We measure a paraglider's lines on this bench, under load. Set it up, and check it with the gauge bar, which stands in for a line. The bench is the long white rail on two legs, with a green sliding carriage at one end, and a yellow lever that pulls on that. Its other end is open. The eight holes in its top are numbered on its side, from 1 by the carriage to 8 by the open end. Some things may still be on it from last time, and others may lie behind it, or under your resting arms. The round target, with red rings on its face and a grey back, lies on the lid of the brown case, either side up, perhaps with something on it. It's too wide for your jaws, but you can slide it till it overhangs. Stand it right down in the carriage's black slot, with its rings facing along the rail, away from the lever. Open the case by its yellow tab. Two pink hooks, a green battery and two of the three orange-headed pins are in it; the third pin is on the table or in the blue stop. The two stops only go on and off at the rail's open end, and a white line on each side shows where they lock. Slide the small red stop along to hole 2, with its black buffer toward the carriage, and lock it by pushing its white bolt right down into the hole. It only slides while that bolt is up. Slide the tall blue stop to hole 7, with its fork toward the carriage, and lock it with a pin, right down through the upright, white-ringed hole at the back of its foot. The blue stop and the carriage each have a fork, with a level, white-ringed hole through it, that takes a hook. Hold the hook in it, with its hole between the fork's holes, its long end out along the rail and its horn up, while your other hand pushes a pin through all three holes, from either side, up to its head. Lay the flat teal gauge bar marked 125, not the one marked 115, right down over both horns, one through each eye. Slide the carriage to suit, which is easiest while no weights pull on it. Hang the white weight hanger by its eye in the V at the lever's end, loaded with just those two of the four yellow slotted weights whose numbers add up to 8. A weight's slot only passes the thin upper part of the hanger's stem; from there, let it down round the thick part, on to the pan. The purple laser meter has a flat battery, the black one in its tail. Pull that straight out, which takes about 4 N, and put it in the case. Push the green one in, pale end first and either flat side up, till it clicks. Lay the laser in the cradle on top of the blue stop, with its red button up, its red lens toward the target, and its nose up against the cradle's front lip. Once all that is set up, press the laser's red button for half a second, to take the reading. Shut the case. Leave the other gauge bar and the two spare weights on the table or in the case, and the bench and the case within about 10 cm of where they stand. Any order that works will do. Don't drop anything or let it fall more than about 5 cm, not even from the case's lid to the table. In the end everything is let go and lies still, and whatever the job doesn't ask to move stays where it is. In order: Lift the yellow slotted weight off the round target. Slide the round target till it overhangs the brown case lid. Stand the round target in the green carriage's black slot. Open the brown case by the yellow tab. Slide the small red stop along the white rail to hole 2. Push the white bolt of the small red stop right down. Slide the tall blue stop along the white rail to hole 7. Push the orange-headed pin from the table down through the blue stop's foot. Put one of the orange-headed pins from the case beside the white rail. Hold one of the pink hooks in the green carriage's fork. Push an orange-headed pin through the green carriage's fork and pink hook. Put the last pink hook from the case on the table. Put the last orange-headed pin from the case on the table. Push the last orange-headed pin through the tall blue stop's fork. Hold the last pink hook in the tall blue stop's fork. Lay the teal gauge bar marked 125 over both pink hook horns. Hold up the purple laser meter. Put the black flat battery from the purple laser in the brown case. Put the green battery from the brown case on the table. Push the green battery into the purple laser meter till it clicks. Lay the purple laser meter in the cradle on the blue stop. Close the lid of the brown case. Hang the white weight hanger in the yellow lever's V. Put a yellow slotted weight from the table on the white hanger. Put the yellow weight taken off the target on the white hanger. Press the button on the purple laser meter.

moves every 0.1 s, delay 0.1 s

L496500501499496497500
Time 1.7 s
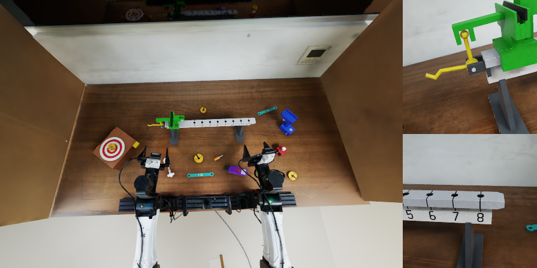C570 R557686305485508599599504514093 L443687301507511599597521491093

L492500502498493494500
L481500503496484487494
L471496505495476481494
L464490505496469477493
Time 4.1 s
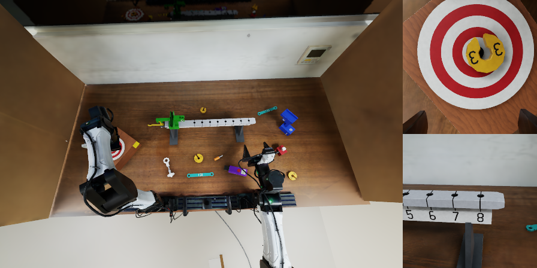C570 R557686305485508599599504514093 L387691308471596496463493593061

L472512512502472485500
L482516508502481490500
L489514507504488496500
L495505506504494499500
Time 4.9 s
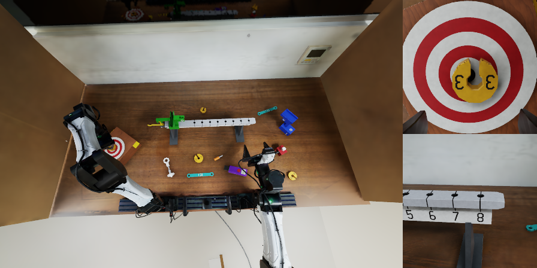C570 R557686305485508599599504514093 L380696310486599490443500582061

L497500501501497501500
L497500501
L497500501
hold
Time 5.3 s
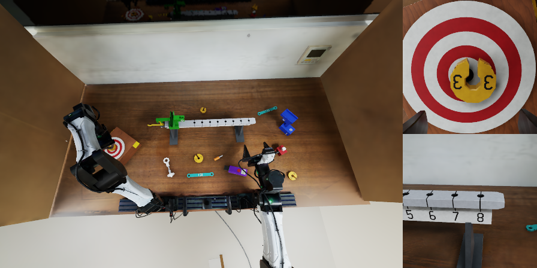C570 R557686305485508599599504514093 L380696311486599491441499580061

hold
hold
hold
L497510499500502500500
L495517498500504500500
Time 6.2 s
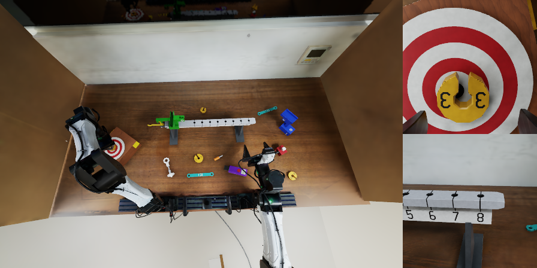C570 R557686305485508599599504514093 L377702311484598493441496581061

L501515495497503498500
L502514495497503498500
L502514495498503498500
L502513495498503499500
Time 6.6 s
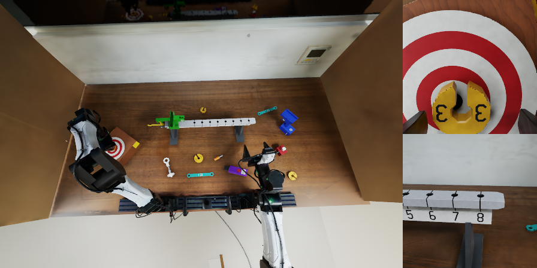C570 R557686305485508599599504514093 L376705311484598493442496581061

L502513494498503498500
L503509495498503498500
L503507495498502498500
L503505497498502499500
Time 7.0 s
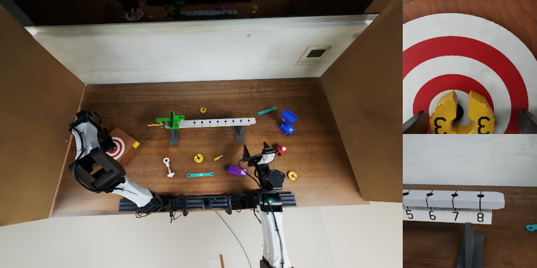C570 R557686305485508599599504514093 L376707310484598493442497582061

L503505497498502499500
L503505497498502499500
L503505497498502498500
L503504497498502499500
L502503498
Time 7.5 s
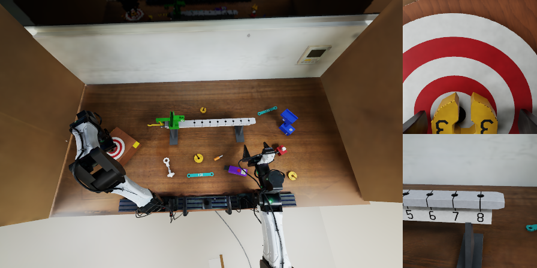C570 R557686305485508599599504514093 L377708310485599492443498582061

L502501499
hold
hold
L501500499500501500468
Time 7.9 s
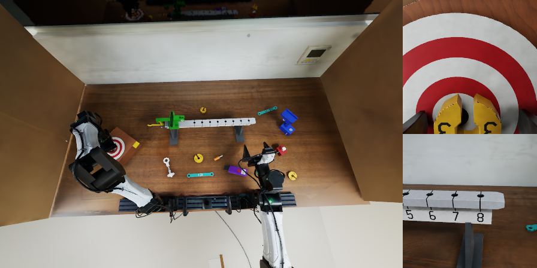C570 R557686305485508599599504514093 L377708310485599492443498582061

L501500499500501500468
L502499498499500499484
L502499498499500499489
L502499499499500499489
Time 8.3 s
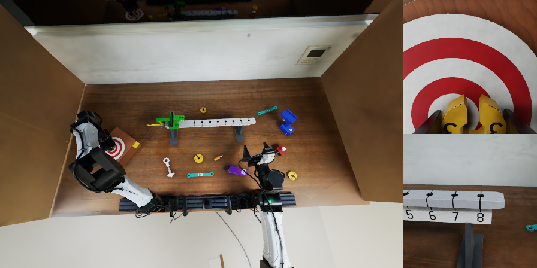C570 R557686305485508599599504514093 L376708310484598493444497583040

L502499499499500499489
L502499499
L502499499
L502499499
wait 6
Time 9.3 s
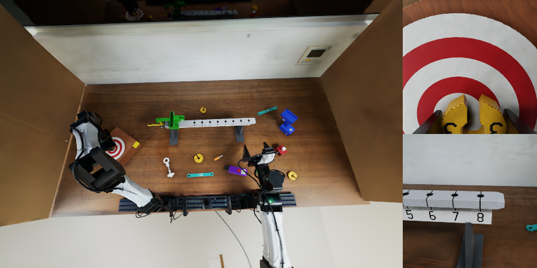C570 R557686305485508599599504514093 L377708309485599492444499583040

hold
L499500502
L498500502
L498500502
L499500502
L499500502
L499500502
hold
L499494501
L500487500
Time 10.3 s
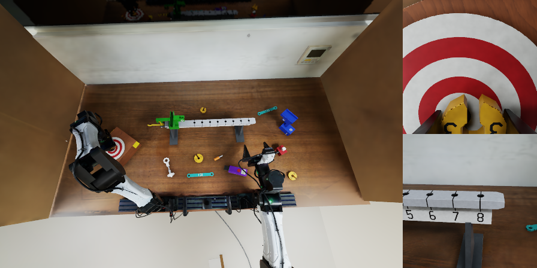C570 R557686305485508599599504514093 L377708309486599491444499583040

L516478496501509501490
L532468492502517502490
L553468484503528502490
L566469479504536503490
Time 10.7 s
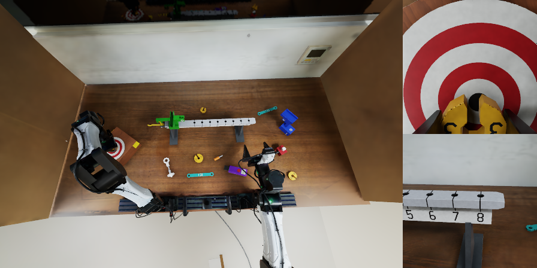C570 R557686305485508599599504514093 L385705306487599490455503589040

L570478477503540502490
L569487479502542502490
L564497486502542501490
L560504492503542501490
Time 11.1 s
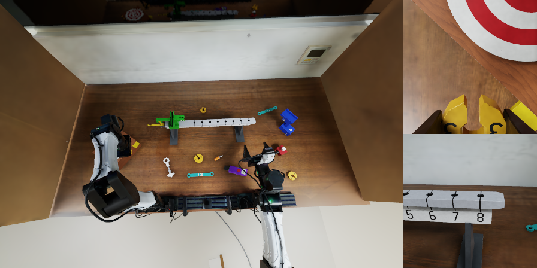C570 R557686305485508599599504514093 L409701299484599497497502600040

L552515504503541501490
L547524512502541501490
L539537523502540500490
L534546530500540500490
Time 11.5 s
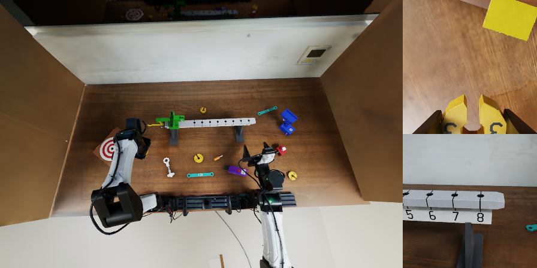C570 R557686305485508599599504514093 L424708305484598510539497592040

L526549524497534500490
L521544514496528500490
L512529504498518500490
L506520499499511500490
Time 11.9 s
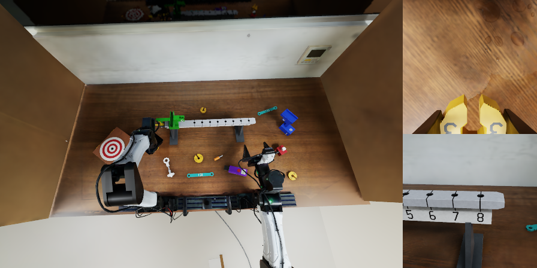C570 R557686305485508599599504514093 L431723313488599512565499576040

L503510496500506500490
L503506494500503499490
L503503494
L503501496
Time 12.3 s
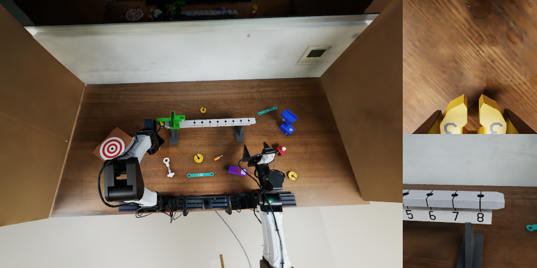C570 R557686305485508599599504514093 L431726313488599512567499574040

L502500497
L502500497
L502499497
L502498499
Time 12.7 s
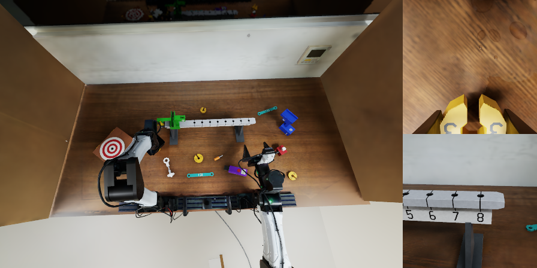C570 R557686305485508599599504514093 L432727312489599511568499574040

L501496501
L501495503
L500495503
L500496502
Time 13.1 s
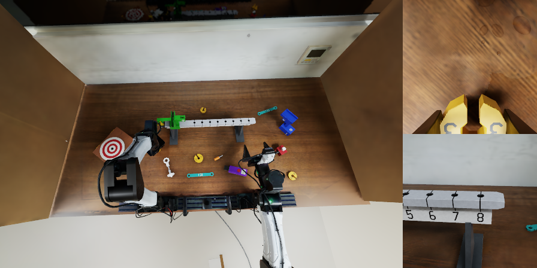C570 R557686305485508599599504514093 L432727311489599511568499573040

L500497501
hold
hold
hold
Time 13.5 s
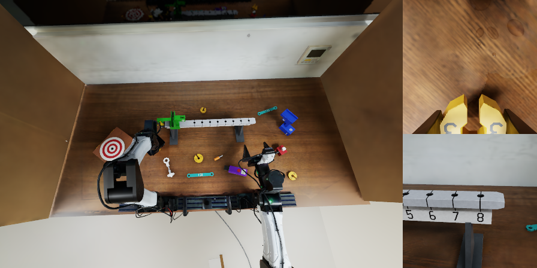C570 R557686305485508599599504514093 L432726312489599513568498573040

hold
L499503500
L498506500
L498506500
L498509498498500499490
L497511498
L497514497497501499490
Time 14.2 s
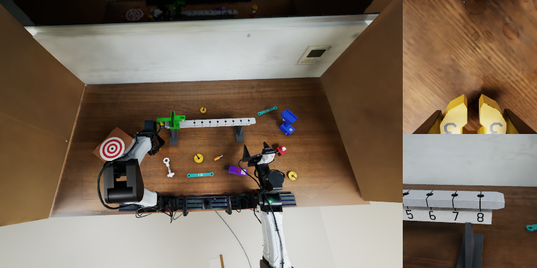C570 R557686305485508599599504514093 L432726313489598515569496573040

L497517496496501499490
L497516494495500499490
L497513494495499499490
L496511494496499499490
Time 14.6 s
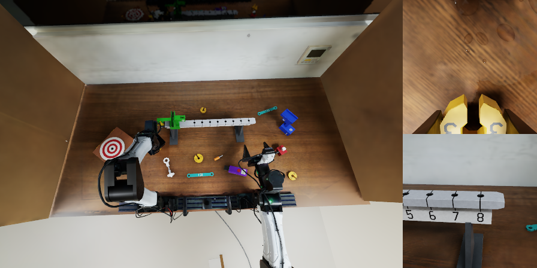C570 R557686305485508599599504514093 L432728313490598515570496571040

L496510495496499499490
L496510494496499499490
L496510495496498499490
L497508496497499500490
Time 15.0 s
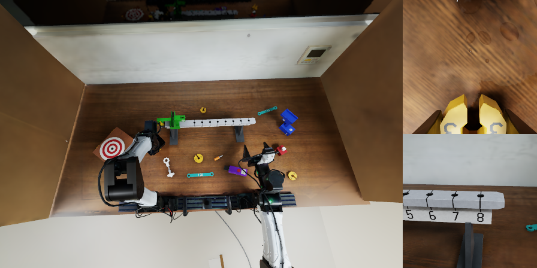C570 R557686305485508599599504514093 L432729313491599514570496571040

L498505497
L500500500500500500490
hold
L500499500
L500498500
L500497500
L500497500
L500497500500500500532
L500497500500500500532
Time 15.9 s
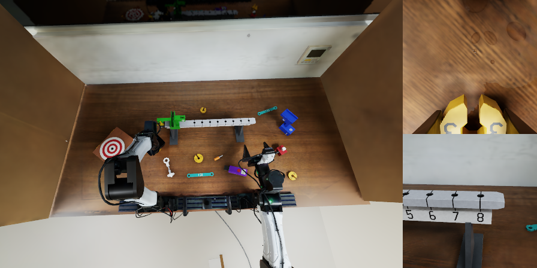C570 R557686305485508599599504514093 L432729313491599513570497572052

L500497499500500500519
L500497500
L500497501
L500497502
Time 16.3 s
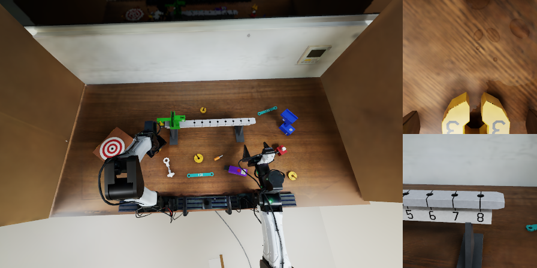C570 R557686305485508599599504514093 L432729312491599512570497572071

L500497502
L500497502
L500497502
L500497502
L500498502
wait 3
L501492501
L503485499
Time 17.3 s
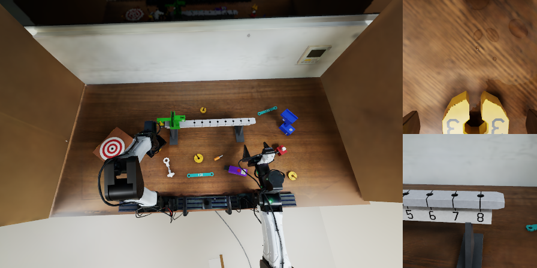C570 R557686305485508599599504514093 L432729311491599512570498572071

L500468498501498499500
L497454499503496499500
L481448495503487495494
L465448491503477491494
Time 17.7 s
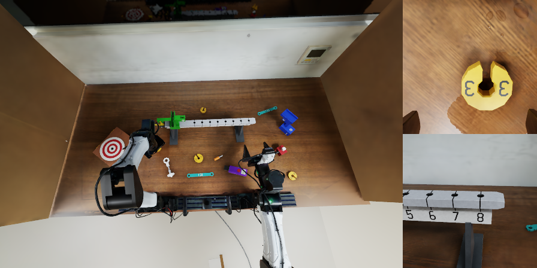C570 R557686305485508599599504514093 L431718308492599509569499573070

L454453486501471488492
L453456486501469487495
L451460488501468487500
L448463490502468488500
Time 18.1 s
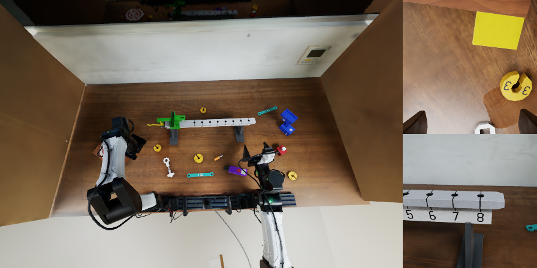C570 R557686305485508599599504514093 L413699301501600506537494593061

L442473493501467491500
L438483495498466492500
L434494499496466495500
L431501502496466498500
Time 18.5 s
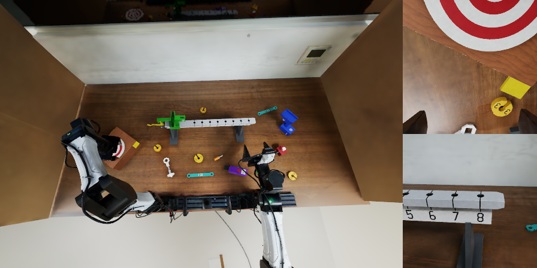C570 R557686305485508599599504514093 L392689298505600508501492600061

L430508503495466501500
L429512502494465502500
L441522501494471502500
L453531499494476502500
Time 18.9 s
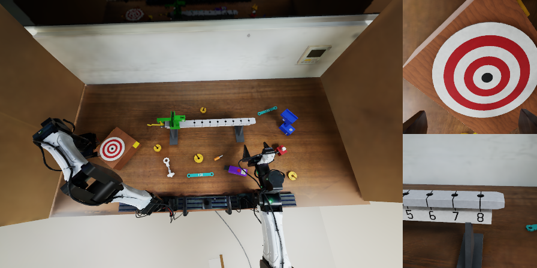C570 R557686305485508599599504514093 L370689300501600507468494595061

L474532498494484500500
L484529499495490500500
L491521498496494500500
L495517497496496499500
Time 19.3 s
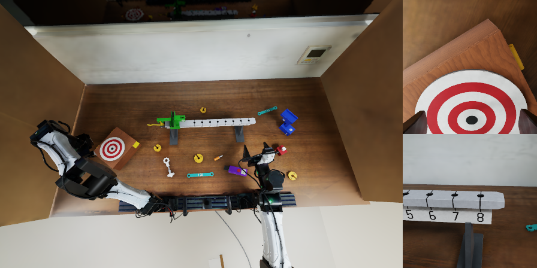C570 R557686305485508599599504514093 L364694301499600505458495591061

L497518495496497498500
L498517495496498498500
L498517495495498498500
L499518495495498498500
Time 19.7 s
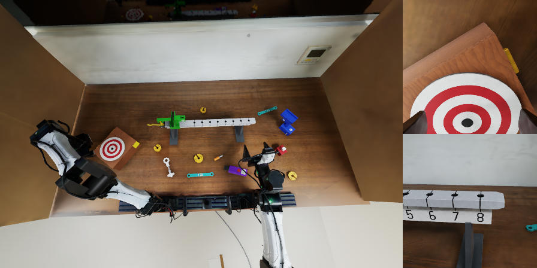C570 R557686305485508599599504514093 L364694301498600506457494590061

L499516496496498498500
L500512497497499498500
L499505498
hold
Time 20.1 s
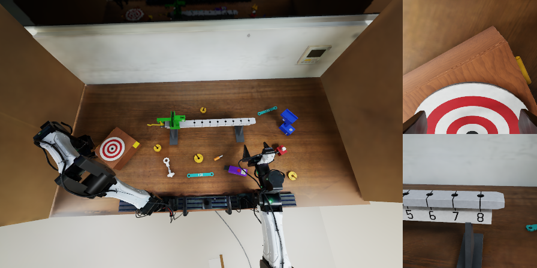C570 R557686305485508599599504514093 L363699300500600502456498590061

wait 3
L500503501
L500506501
L500508501
L501510500
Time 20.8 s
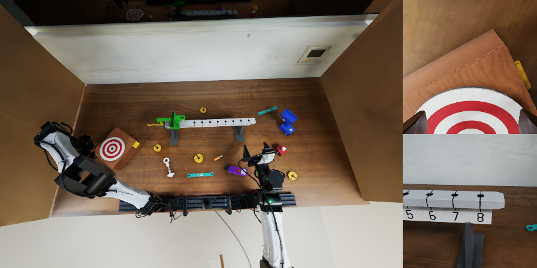C570 R557686305485508599599504514093 L363700300499600502456498590061

L500510500
L501510499
L501510499
L501508499
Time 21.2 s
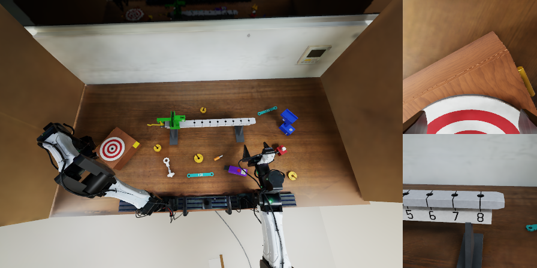C570 R557686305485508599599504514093 L363702300499600502456498590061

L500508500
L500509500
L500510500
L501511499
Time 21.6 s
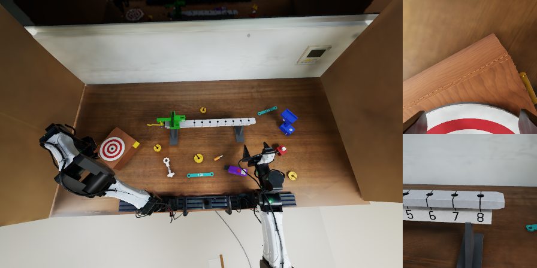C570 R557686305485508599599504514093 L362705301499600502456498590061

L501510499
L501507499
L501507499
L500508499
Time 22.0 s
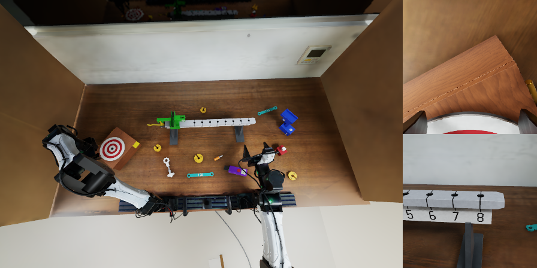C570 R557686305485508599599504514093 L362707301499600502456498590061

L501507499
L501508499
L501509499
L501507499
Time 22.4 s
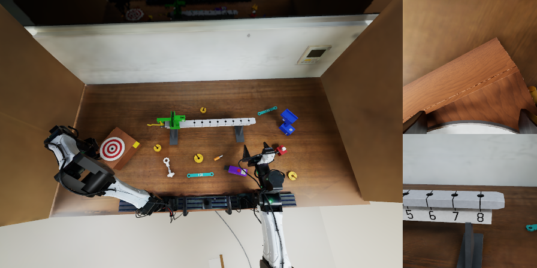C570 R557686305485508599599504514093 L362709301499600502456498590061

L502506499
L500500500500500500500
hold
L500499500
L501498500
L501497500
L501497500
L501496500
L501494500
L501494501
L500493501
L500493501
L500491502
L500490502500502501500
L503490504
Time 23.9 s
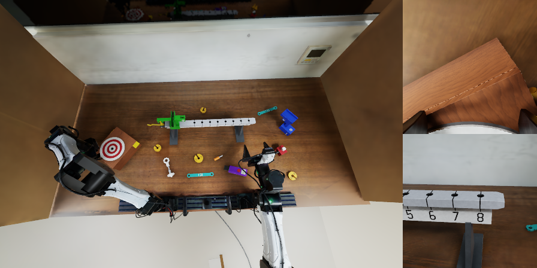C570 R557686305485508599599504514093 L362709300500600502456498590061

L504490507
L510490510
L515490512
L521491514
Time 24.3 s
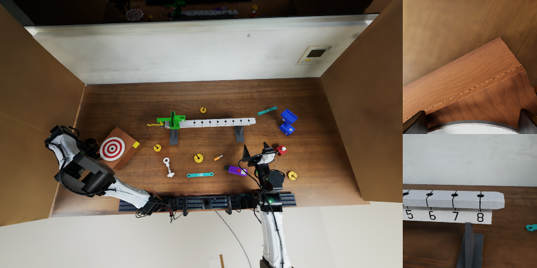C570 R557686305485508599599504514093 L363709301499600500455499589061

L526491515
L527492515503501500500
L526491515503501500500
L527492515503501499500
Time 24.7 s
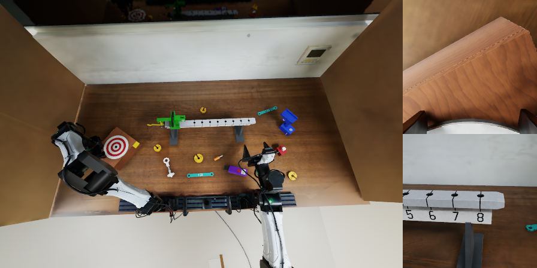C570 R557686305485508599599504514093 L368709303498600499456500590061

L527492516503501499500
L528492516504501499500
L527492515504501499500
L523492513504501499500
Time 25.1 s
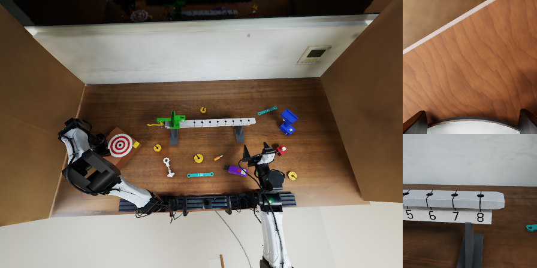C570 R557686305485508599599504514093 L374709306498600498456501590061

L521493512504501499500
L520493511504501498500
L520493511504501498500
L520493512504502498500
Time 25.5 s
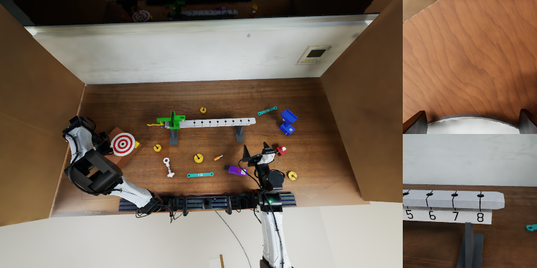C570 R557686305485508599599504514093 L377709307497600498455500590061

L519494511504502498500
L519494511504502498500
L520494510504501498500
L518494510504501497500
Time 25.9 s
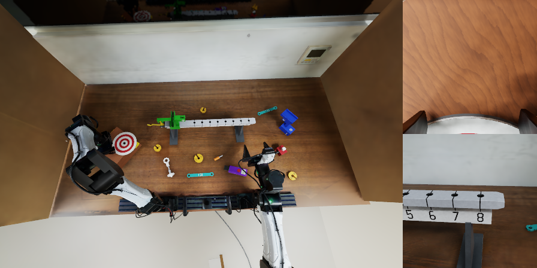C570 R557686305485508599599504514093 L379709308496600498456500590061

L516494509504502497500
L514494507504502497500
L514494507504502497500
L513494507504502497500
L514494507504502497500
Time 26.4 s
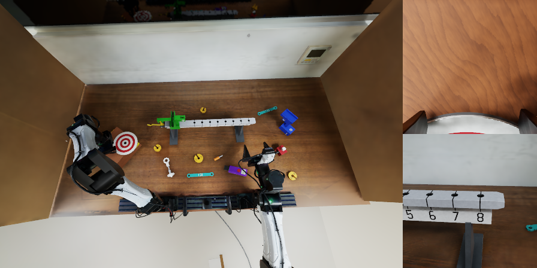C570 R557686305485508599599504514093 L380709309497600498455500589061

L511494506504502498500
L507494504503501499500
L501495502
L498496500
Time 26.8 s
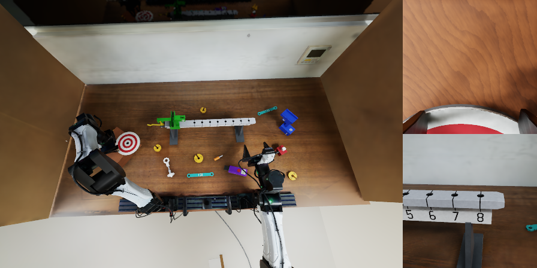C570 R557686305485508599599504514093 L384708311500600501457499590061

L497496499
L497497499
L497498499
L498499499
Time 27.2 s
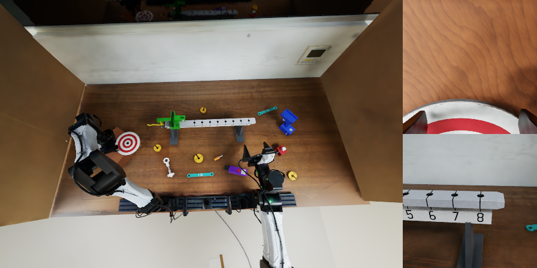C570 R557686305485508599599504514093 L384707311500600502457498590061

L498500499
L498500499
L498500499
L498500500
L498500499
L498500499
hold
R494500500500498498492 L496485498
R487499501501496495492 L493470496
R472498501502492488476 L492471500
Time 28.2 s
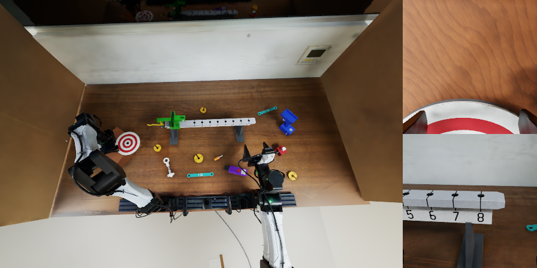C570 R555685305483507598599504516085 L385705309502600499457501590061

R460500502502489482479 L489479505504500503500
R454502503502489477468 L493490502
R456504504502490474478 L495494500
R456500504504491473475 L495494500
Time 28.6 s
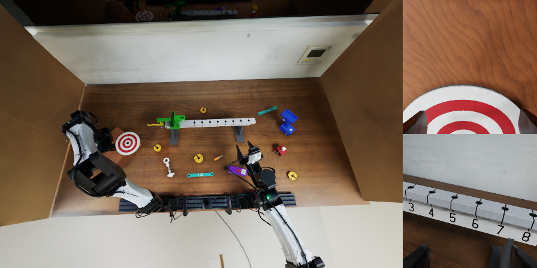C570 R537687305465510593592486536044 L383701310499600502456498590061

R454489505508489473485 L495494501
R446480507510487473493 L496495502
R438471509513484473500 L498498502
R429471510515482473500 L499500500
